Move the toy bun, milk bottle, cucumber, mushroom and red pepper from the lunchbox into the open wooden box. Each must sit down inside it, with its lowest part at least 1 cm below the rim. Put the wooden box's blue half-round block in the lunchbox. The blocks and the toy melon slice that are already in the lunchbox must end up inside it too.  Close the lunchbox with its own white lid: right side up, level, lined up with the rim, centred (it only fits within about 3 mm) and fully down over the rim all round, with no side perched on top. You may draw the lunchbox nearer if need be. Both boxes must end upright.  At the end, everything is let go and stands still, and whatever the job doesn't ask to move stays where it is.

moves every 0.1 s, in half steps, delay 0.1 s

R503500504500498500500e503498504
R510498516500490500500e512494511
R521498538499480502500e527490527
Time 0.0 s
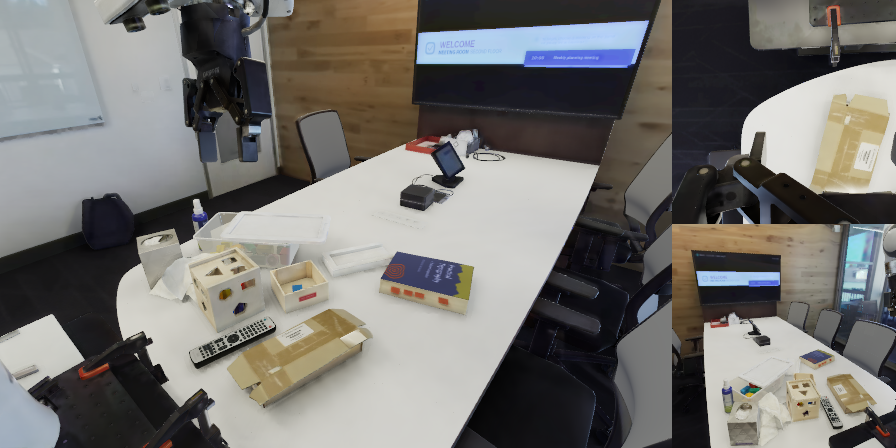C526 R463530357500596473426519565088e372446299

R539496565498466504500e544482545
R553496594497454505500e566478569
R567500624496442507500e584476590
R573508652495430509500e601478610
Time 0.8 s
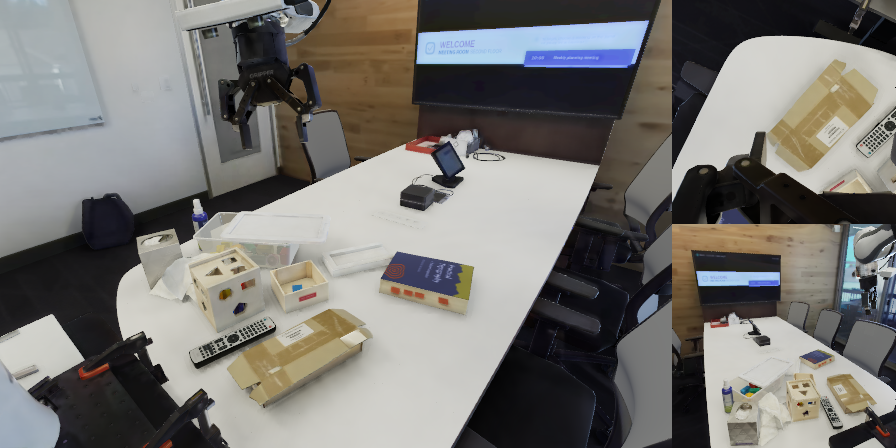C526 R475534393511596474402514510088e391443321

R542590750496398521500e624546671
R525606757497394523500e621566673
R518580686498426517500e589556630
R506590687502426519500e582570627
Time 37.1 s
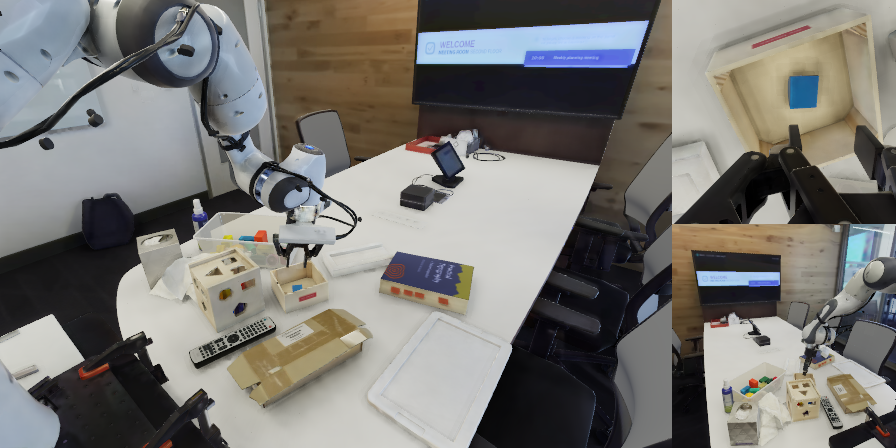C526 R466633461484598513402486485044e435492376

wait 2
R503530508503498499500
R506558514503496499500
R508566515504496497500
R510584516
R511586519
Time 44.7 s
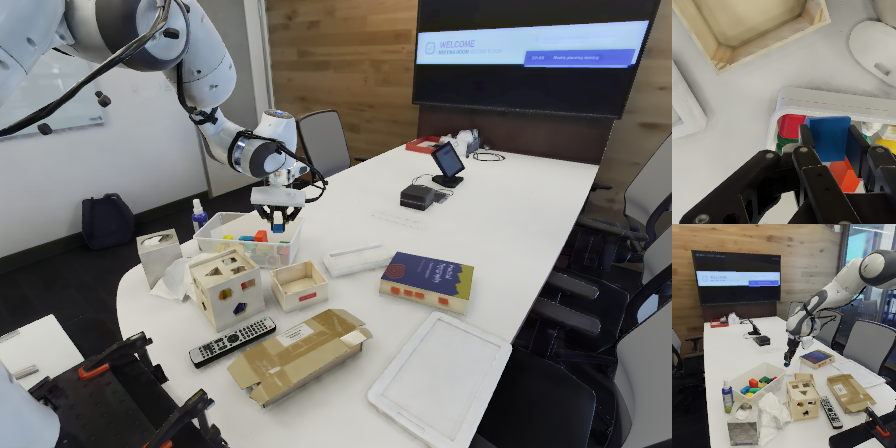C526 R450617487488597520401489497029e423489383

R456530608505520503490
R453534606505520503490
R451536605505520503490
R453538602503520504490
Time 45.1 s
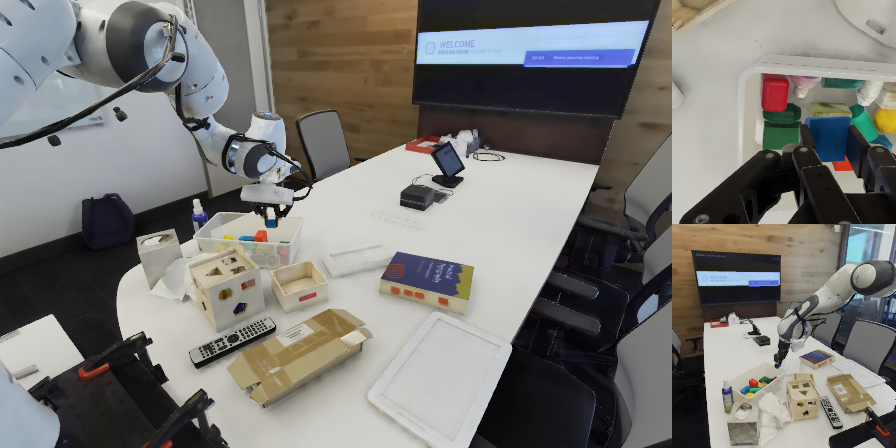C526 R443619500490597524401489504029e419496388

R466532581503516504490
R470532572503514504490
R473528562501512503490
R476526557500512504490
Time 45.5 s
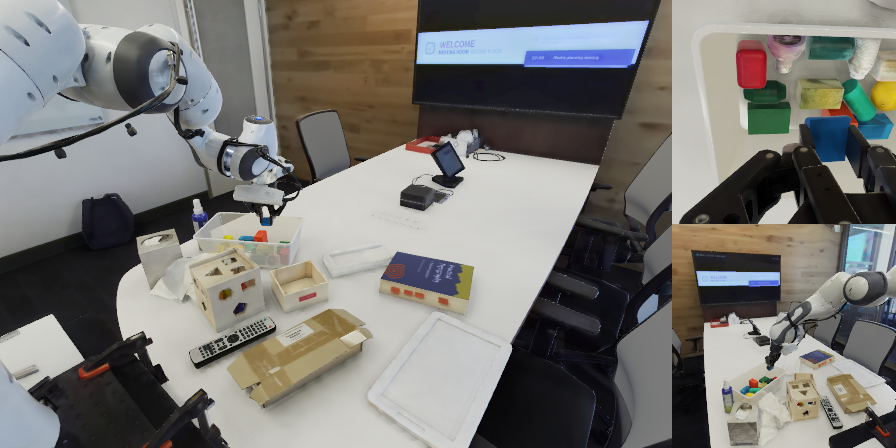C526 R438622508492596526401489509029e416503392

R474524552500510504490
R474524547500508504490
R477522540500508504490
R479520537498508504490
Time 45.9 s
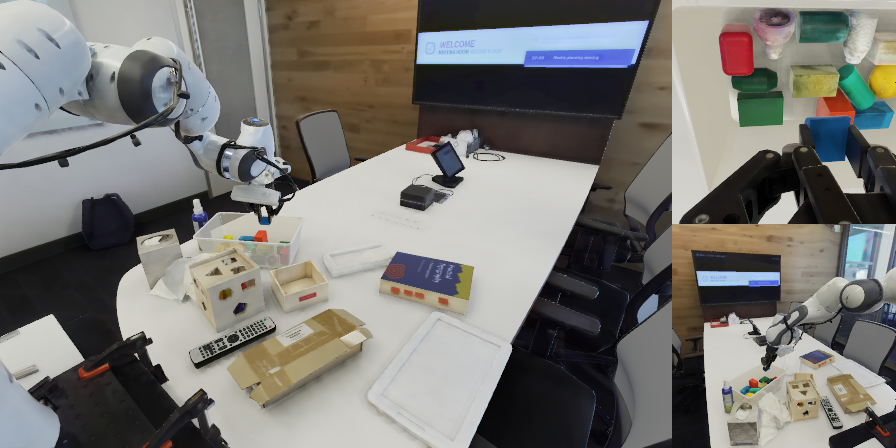C526 R436623513492596527401489511029e414508394

R480520535498508504490
R481516529498506504490
R478514522498506504490
R476512517500504504490
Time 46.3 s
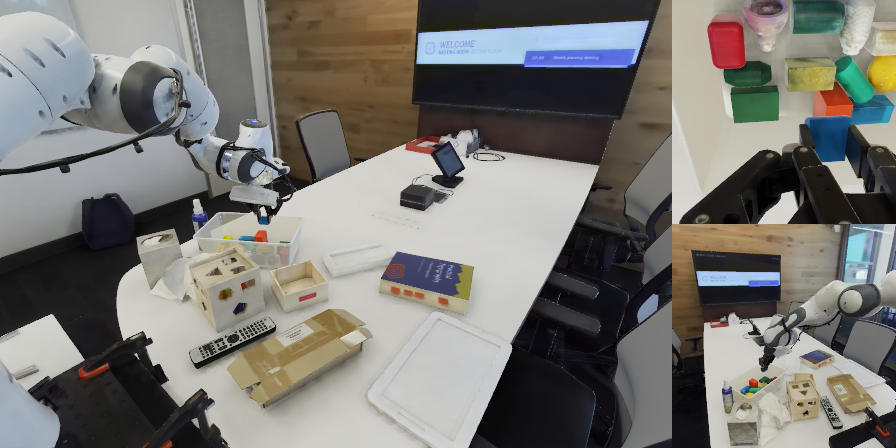C526 R435625516492596528402488513029e413511395

R478510513500504504490
R480508512500504504490
R483508512500504504490
R485508512498504504490
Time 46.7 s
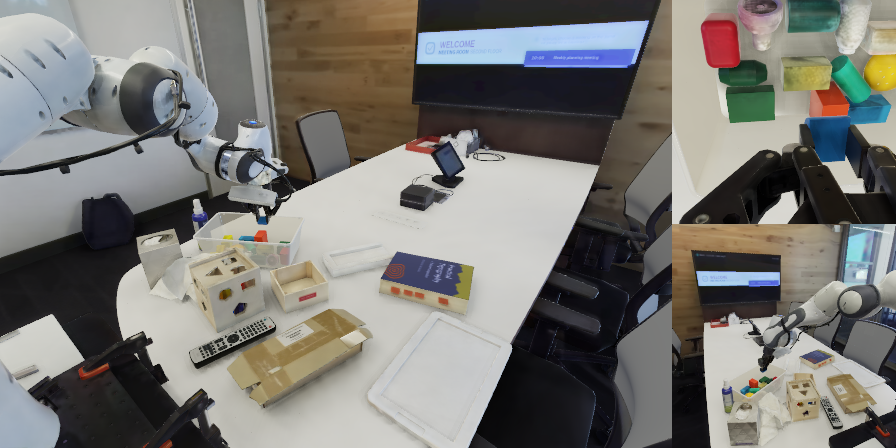C526 R434625516492596528402488513029e412512395

R485508512498504504490
R485508512498504504490
R486510511
R492508507
R497506505
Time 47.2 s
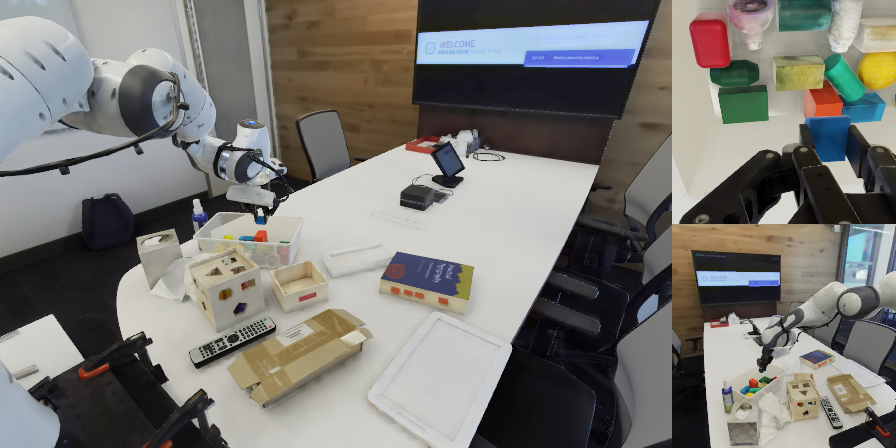C526 R431625517491596527402487514029e411513396

R504504502
R504500500
R504498500
hold
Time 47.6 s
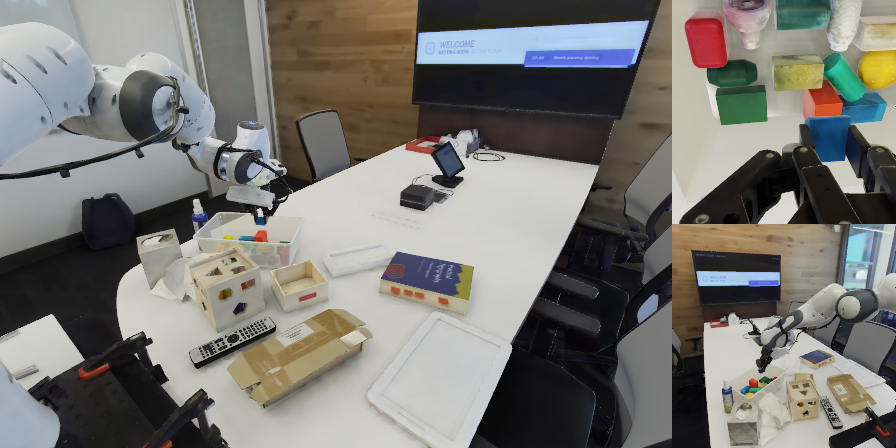C526 R432626518491596527402487515029e410515396

hold
hold
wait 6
R500530504502498501490
R500558513504496502490
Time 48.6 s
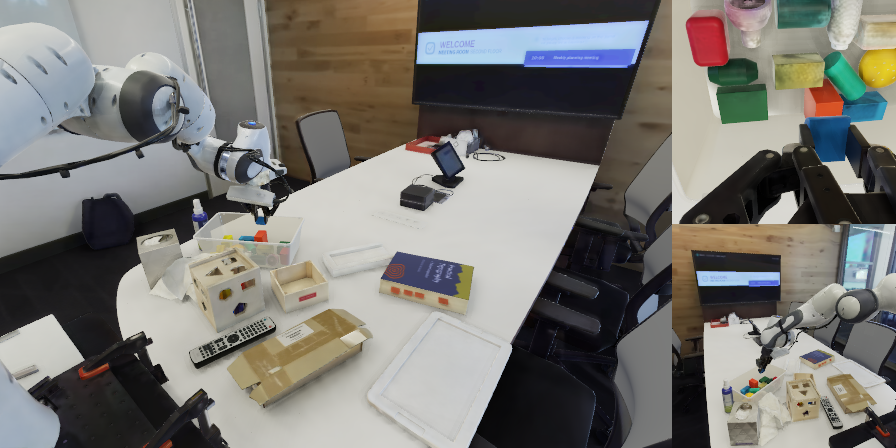C526 R432626518491596527402487515029e410515396

R501560516504496500490
R501570516504496500490
R501566516504496500490
R501560516504496500490
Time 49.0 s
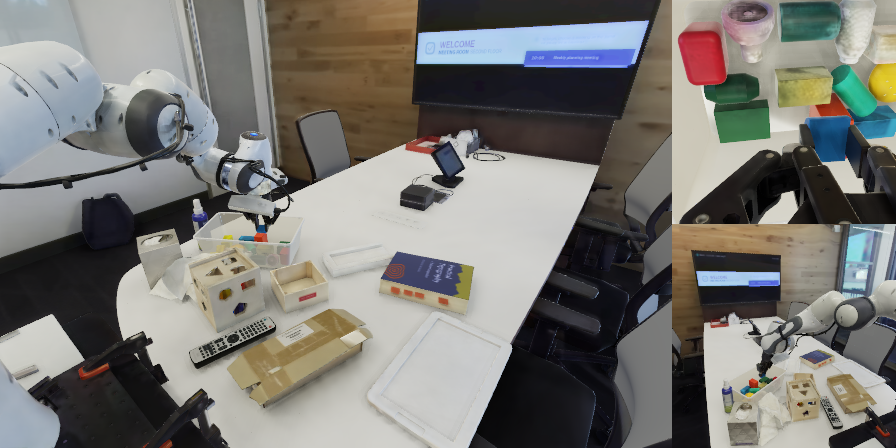C526 R432636517491596526402486515029e410523396

R501552516505494498490
R499538515505494498490
R499526515505494498490
R498518513504494500490
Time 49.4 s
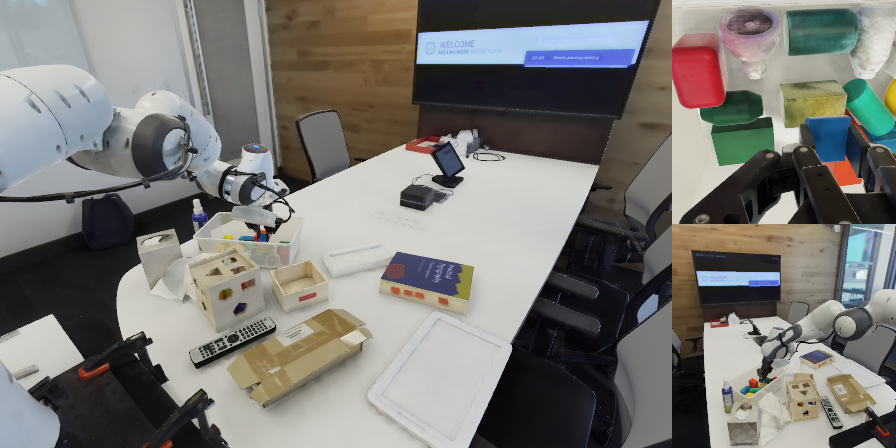C526 R432642517491596527402486516029e410530396

R498516513503494499490
R496518512503494499490
R497518510503494499490
R497518510504494497490
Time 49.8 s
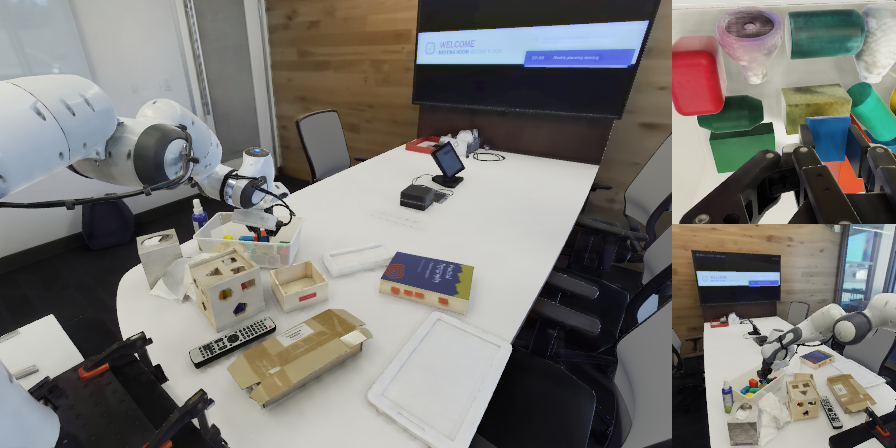C526 R432645517490596527402486516029e410534396

R495518509504494497490
R496512504503494499490
R495508502501494498490
R495502502503494499490
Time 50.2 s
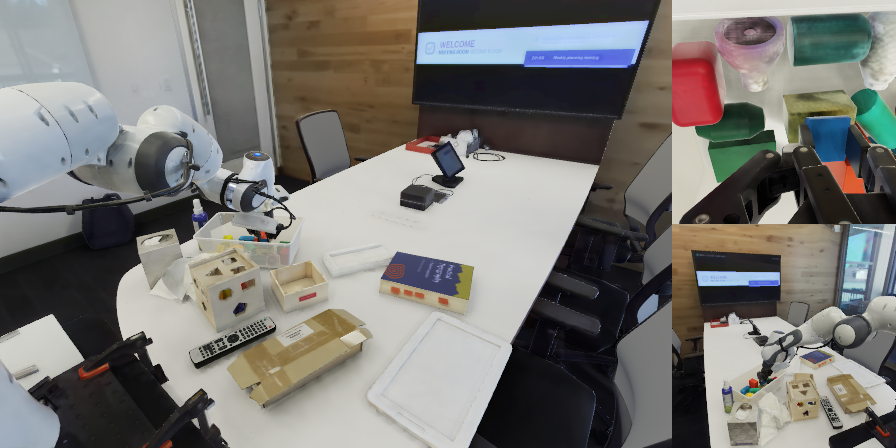C526 R432647517490596527402486516029e410536396

R496500504503494499490
R496500504503494499490
R496500504503494499490
R496500504503494499490
R496500504503494499490
R498500504503494499517
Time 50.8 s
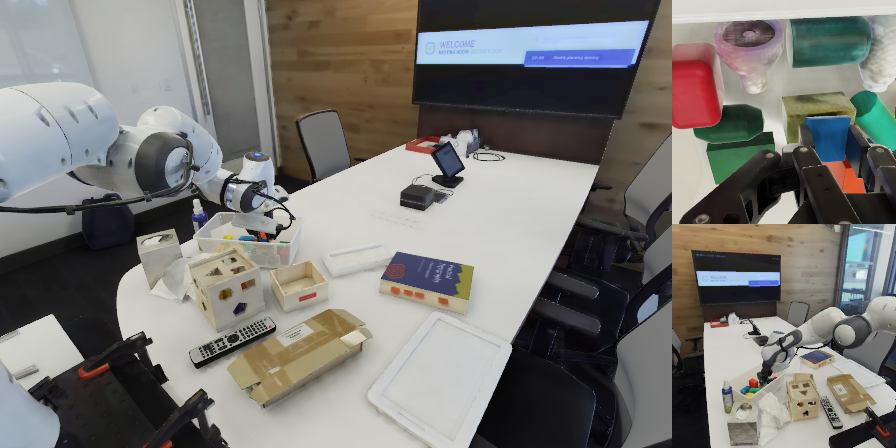C526 R432647517490596527402486515029e410536396

R501500503501496498517
R504500502501498498517
R504500502501500498510
hold
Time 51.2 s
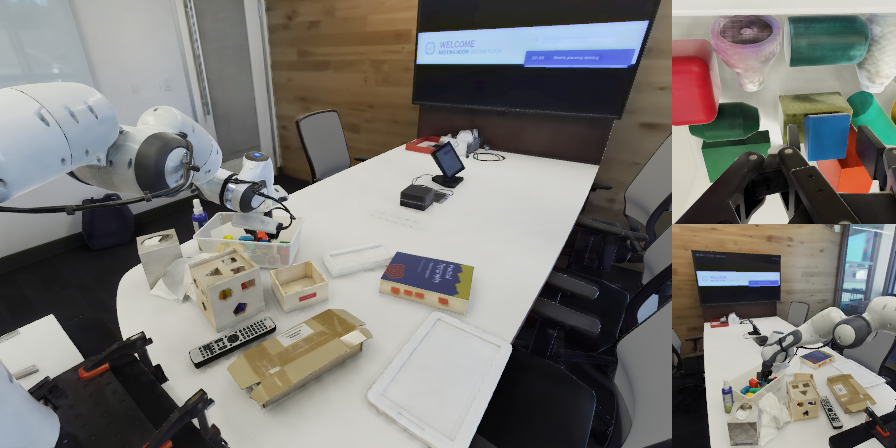C526 R431647517490596527402486513046e410536396

hold
hold
hold
hold
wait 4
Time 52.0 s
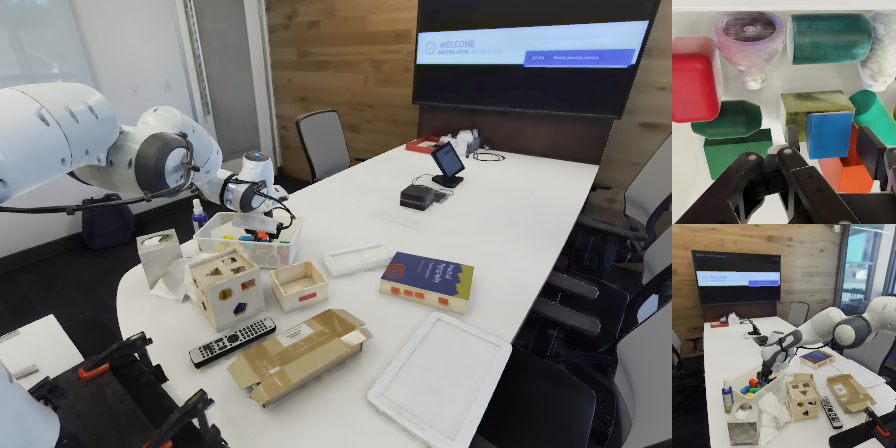C526 R431647517490596527402486513047e410536396

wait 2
R498476490
R499454479496500498500
R489452456485500495506
R479452431471500490506
R469466410462502487500
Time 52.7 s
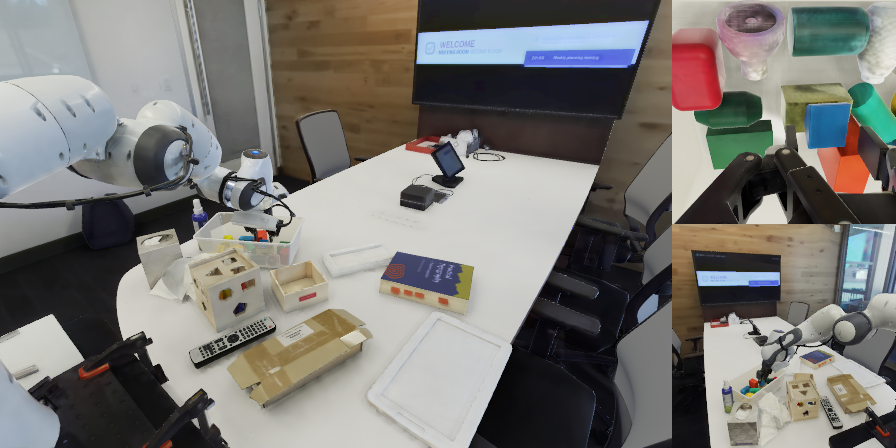C526 R431644517492596526401489512053e409531396

R463480401456502485500
R468486408462504487500
R475490416466504487513
R485488423471504490513
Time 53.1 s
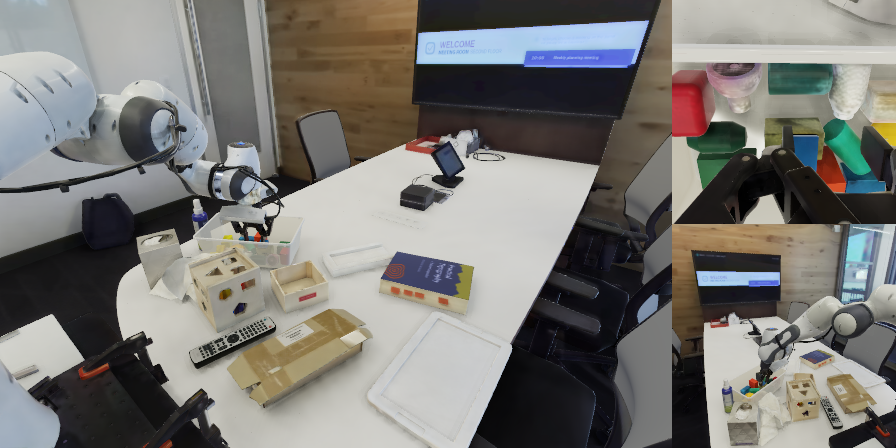C526 R425643509497599513401495513054e405524398

R489488429475504492510
R493484438479504494500
R496482442482504495500
R498480447487506498500
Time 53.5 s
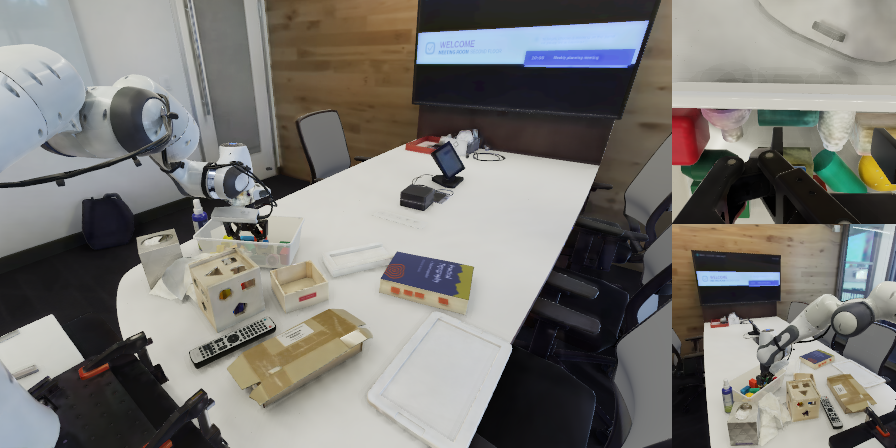C526 R422644504500600505401499512066e402522398

R499478448489506499500
R501482449491508500500
R501486453494510499500
R501486458494510499500
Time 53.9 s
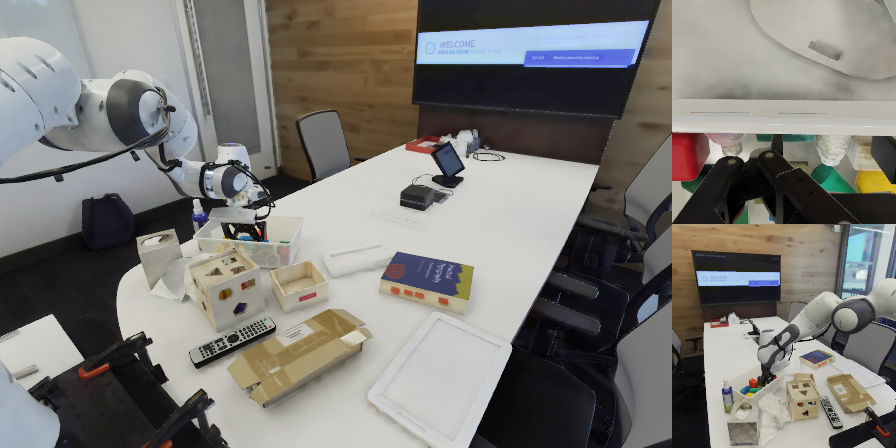C526 R422644500500600502401499513066e402519398

R503486463496508500500
R502484470496508498500
R503482472496506498500
R503482472496506500500
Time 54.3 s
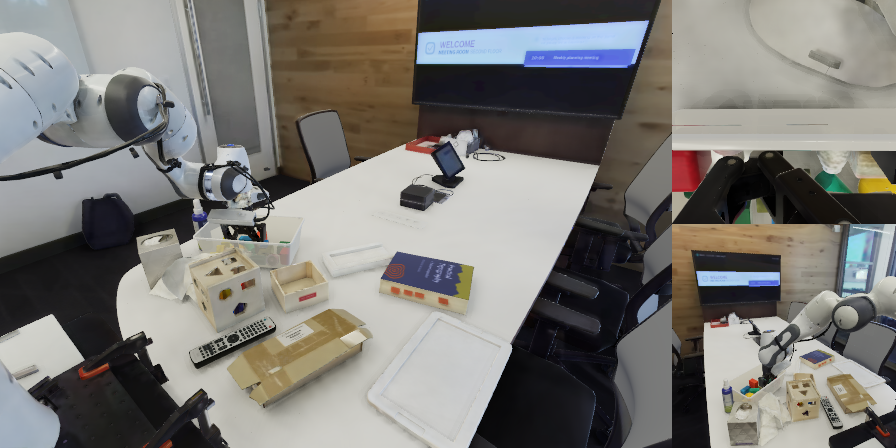C526 R422645499500600502401499515066e402517398

R503482472494506499500
R500486473494506499500
R498494472494504499500
R493504474495502502500
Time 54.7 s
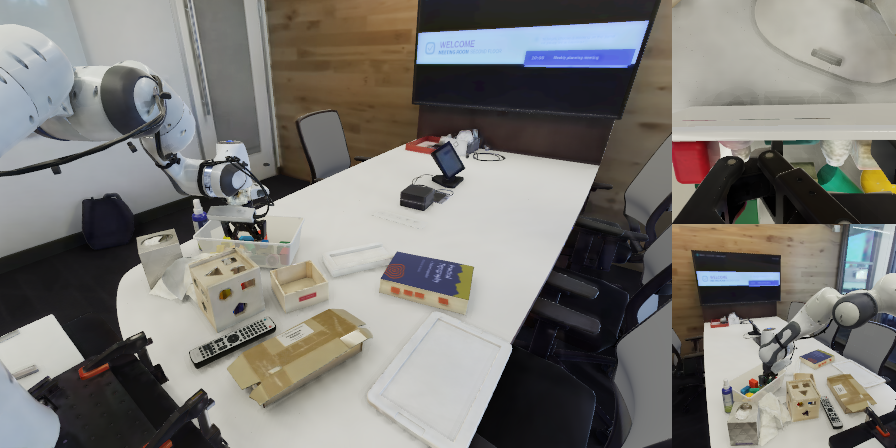C526 R423642499501600502401501516066e402514398

R493512478
R497514485
R500512491
R501508498
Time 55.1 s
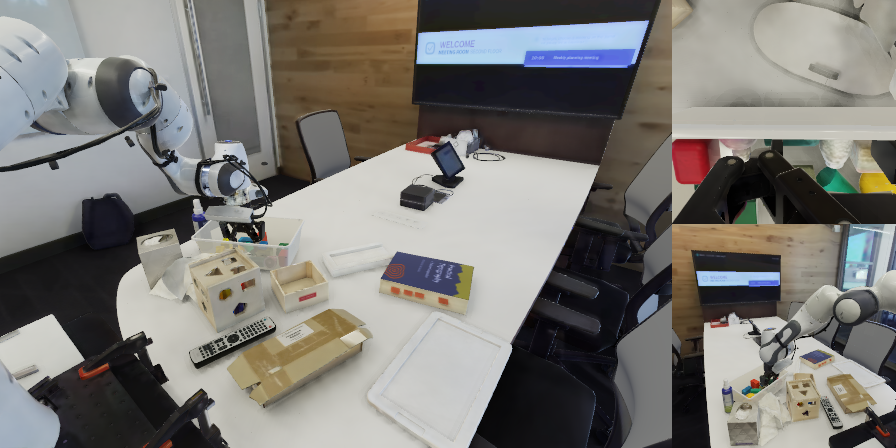C526 R422642495500600500402501518066e401512398

R499504502
R500502504
R500502504
R500502504
R500502504
R500502504
R500502504
R500502504
R500502504
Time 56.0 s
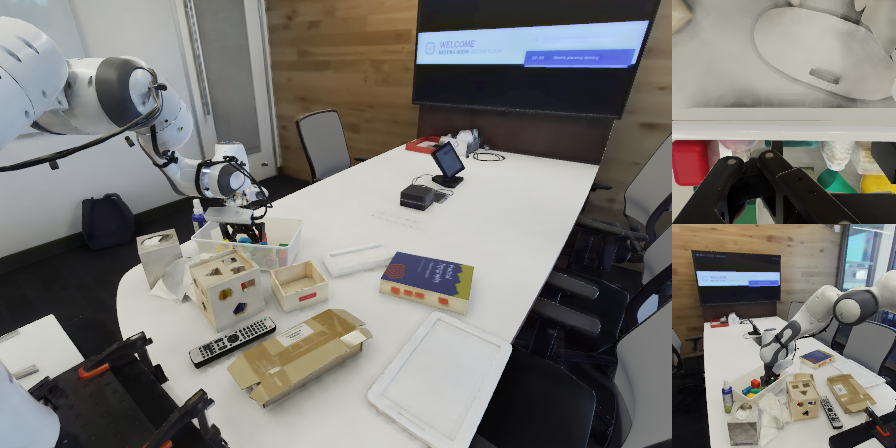C526 R422642495500600500402500518066e401512398

R500502504
R506484514498500499500
R512468524
R537454528498502486494
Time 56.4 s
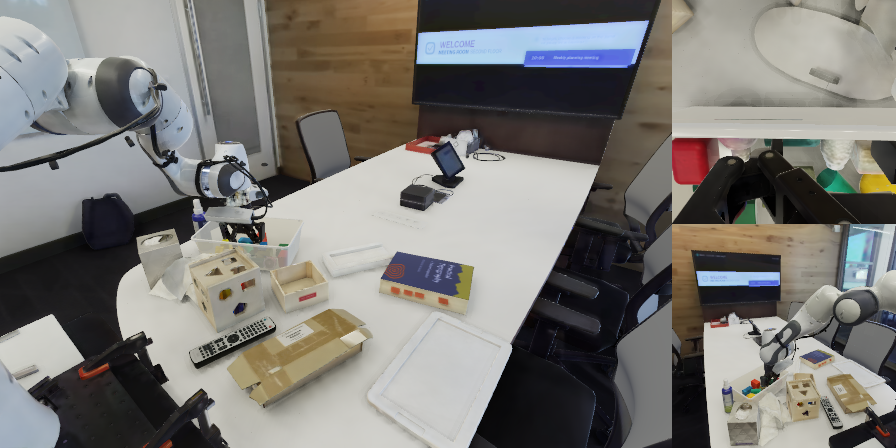C526 R422642495500600499401500517066e401512398

R562446527499502475494
R584448520499504466487
R593450516499504462492
R582454510498506463494
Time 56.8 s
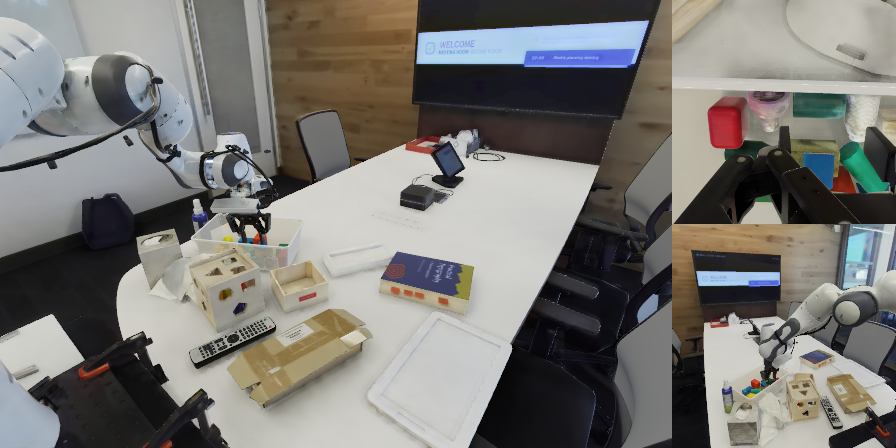C526 R430636499508600500402508517054e400512398

R576458509499506466500
R567462509498506468500
R561464508498506472500
R552468508499506475500
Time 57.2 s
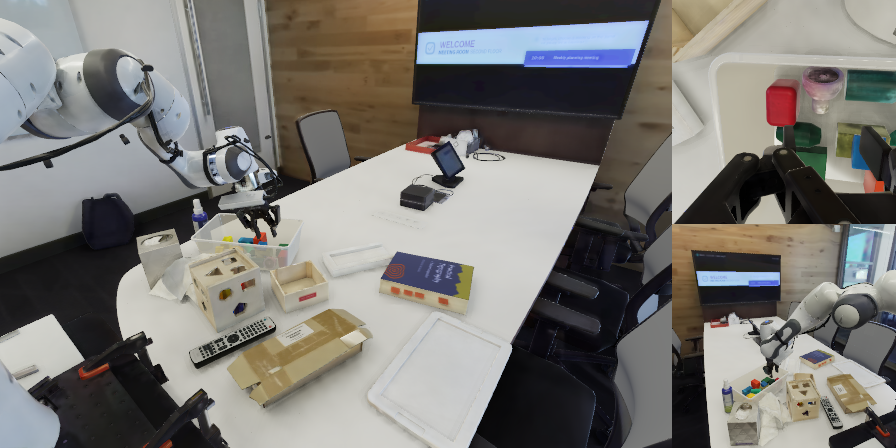C526 R441631500523597500404522517051e398512398

R546474507500506478500
R535482506500506482500
R529484506499504484488
R527484505501504485488
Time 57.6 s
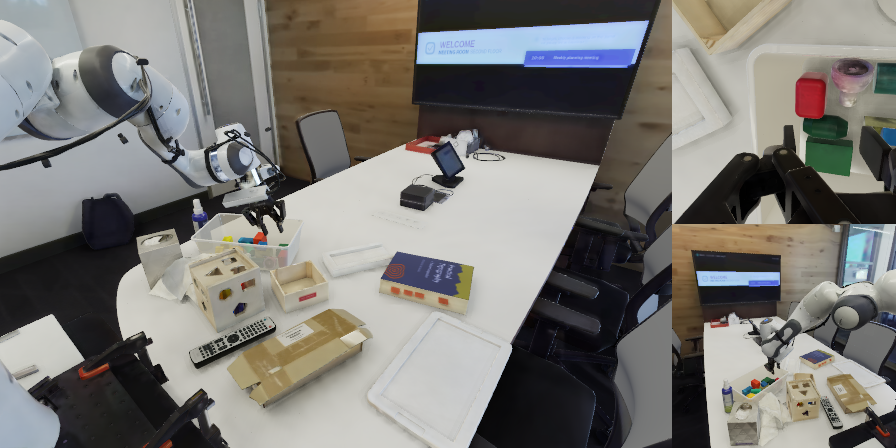C526 R446628500528596500405527517049e398511398

R529482506501504485492
R529482506500506487500
R527482505500506487500
R524482505500504487500
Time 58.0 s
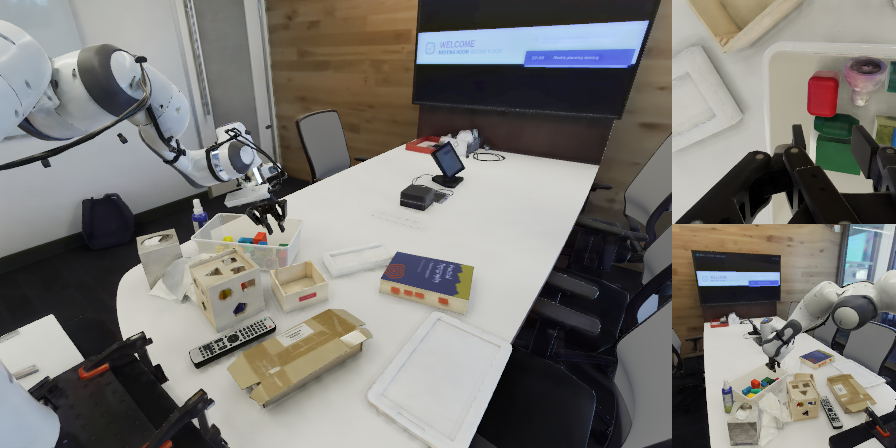C526 R448627500530595500406529517039e398511398

R520484505501504489500
R513488505501504489500
R512488504501504489500
R511488505501504489500
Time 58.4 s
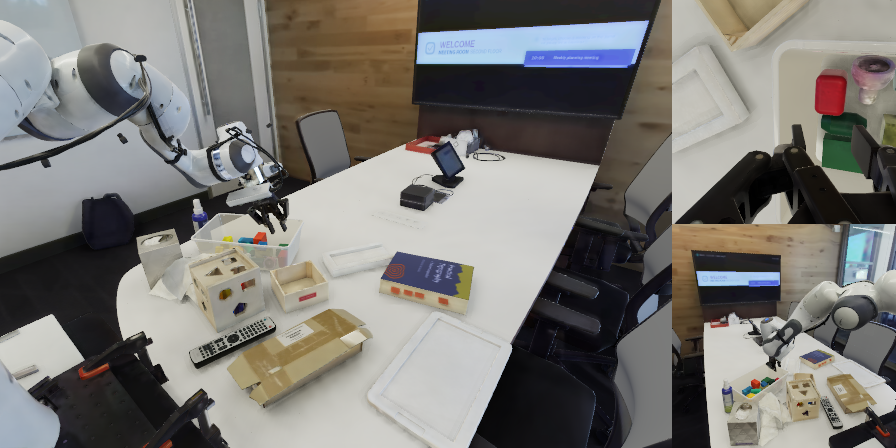C526 R450627500531595500406531517039e398511398

R511488505500504491500
R507490504501504494500
R505494503500504496500
R504498500
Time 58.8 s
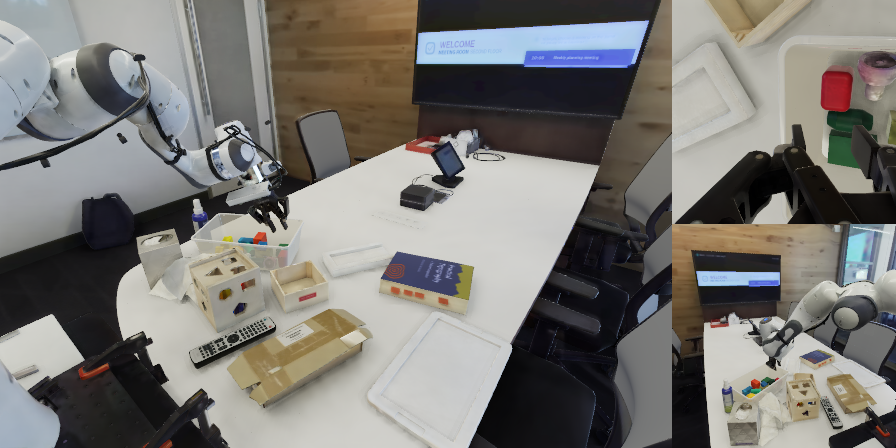C526 R451625501534594500408534519039e397511398

hold
hold
hold
hold
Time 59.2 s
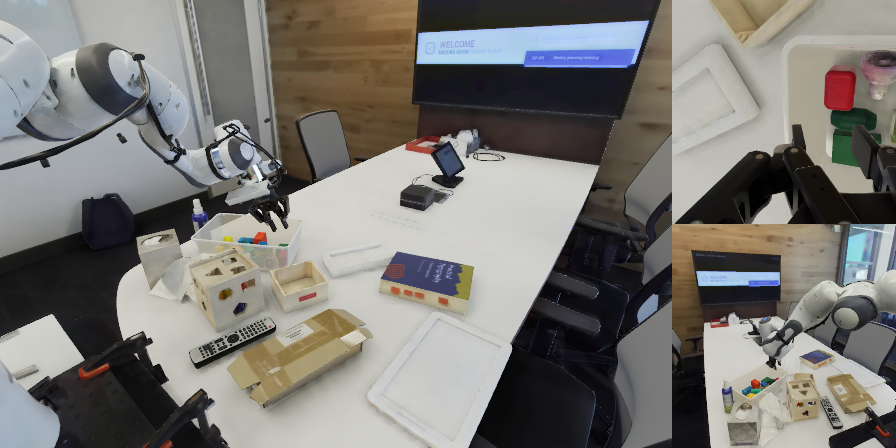C526 R451625501535594499408534520039e397512398

R500532509497496501500
R501560516496492503500
R503560517496490503500
R503576515499492502500
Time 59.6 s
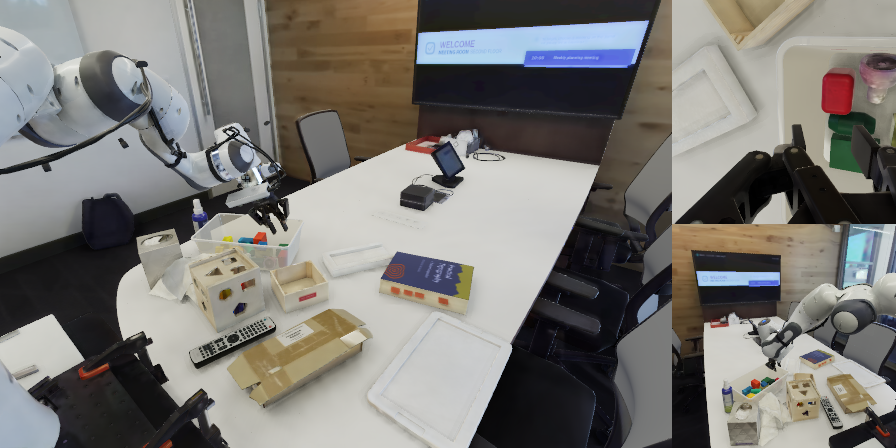C526 R450630501536593498408535518039e398516399

R505578512501494503500
R504576509
R504554509
R504536511
